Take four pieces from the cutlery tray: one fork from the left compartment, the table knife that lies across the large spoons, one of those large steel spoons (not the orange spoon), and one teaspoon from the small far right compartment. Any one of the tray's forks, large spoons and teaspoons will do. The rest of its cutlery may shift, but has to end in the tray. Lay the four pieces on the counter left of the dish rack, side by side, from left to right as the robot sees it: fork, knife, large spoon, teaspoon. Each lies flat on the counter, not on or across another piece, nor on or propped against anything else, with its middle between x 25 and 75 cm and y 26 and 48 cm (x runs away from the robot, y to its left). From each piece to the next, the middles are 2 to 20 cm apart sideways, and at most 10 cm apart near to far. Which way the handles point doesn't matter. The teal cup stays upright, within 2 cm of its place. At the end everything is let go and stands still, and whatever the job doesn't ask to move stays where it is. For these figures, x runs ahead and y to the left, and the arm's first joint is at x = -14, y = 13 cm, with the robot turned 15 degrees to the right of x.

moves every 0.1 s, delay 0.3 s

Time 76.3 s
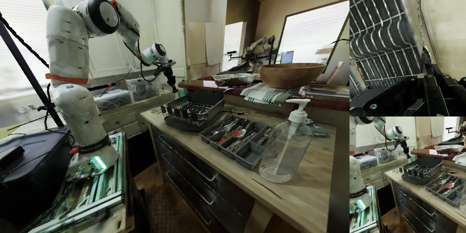C527 R493556478526591469459540582003e424459395

R508567500500504497497
R510556497500503496497
R509541496501502496497
R507531496501502496497
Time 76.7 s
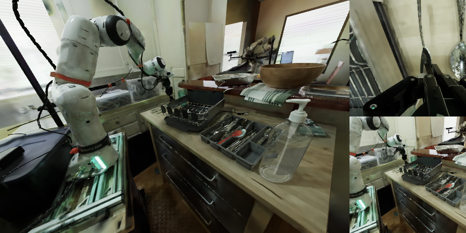C527 R486578484522592467459540582003e429468405

R506521496500502496497
R505516495500502496497
R505511496500502496497
R505508496500501495497
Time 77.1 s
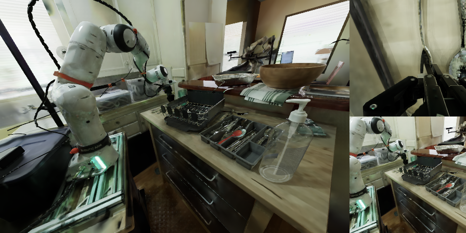C527 R488592484521592467460539583003e433473409

R505505496500501495497
R505504496500501495497
R504504496500502496517
R504504496500502496517
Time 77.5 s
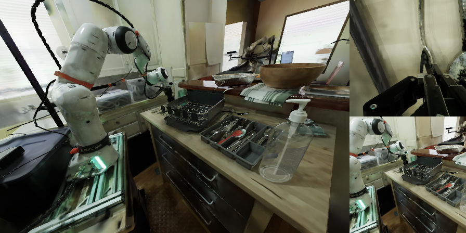C527 R488596484521592466460540583003e433475410

R504504496500502496516
R504503496500502496507
R503502497500501497500
R500501497
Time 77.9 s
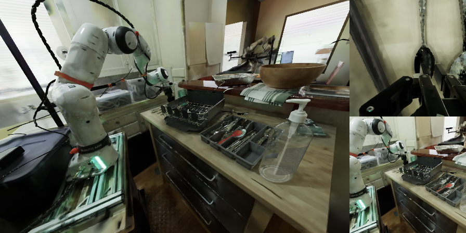C527 R488596484522592466460540583017e433475410

R499499498
R499499498
R500498498
R500497499
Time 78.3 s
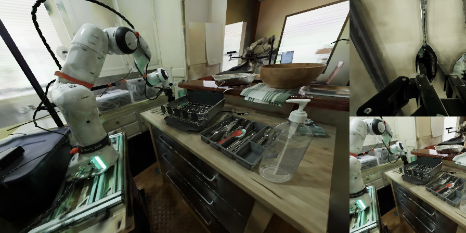C527 R489597484524591466462541583020e433475410

R500497499
R499497499
R499497499
R499498499
R499498499
hold
